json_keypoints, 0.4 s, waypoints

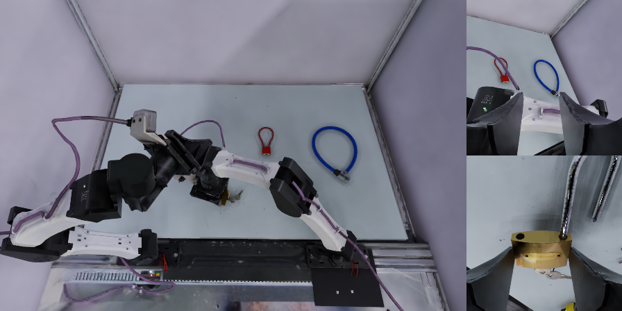R 199 80 35, 4 4 -100, 94 -33 2, 57. L 159 108 437, 89 -44 -9, -31 -75 58, 36. Camera -186 26 966, 51 1 -86, 1 -100 0
{"right": {"points": [193.7, 74.6, 155.1, 162.1, 92.4, 34.4, 234.9, 67.3, 36.2]}, "left": {"points": [51.5, 160.6, 447.6, 149.9, 86.5, 453.0, 167.4, 128.8, 420.0]}}

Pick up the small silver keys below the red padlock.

{"right": {"points": [198.2, 64.7, 136.7, 182.4, 68.1, 16.5, 216.2, 56.3, 17.0]}, "left": {"points": [50.8, 159.8, 446.5, 149.1, 85.8, 451.9, 166.4, 127.3, 419.3]}}
